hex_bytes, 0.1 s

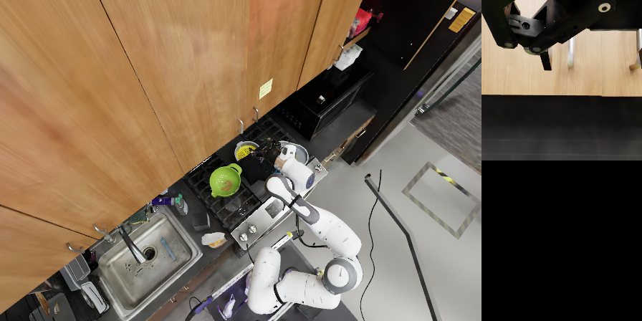R 75 1144 650, -63 30 71, 75 0 66, 89. Camera 1817, 0 90 44, 100 0 0

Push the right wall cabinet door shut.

800800800800800800000
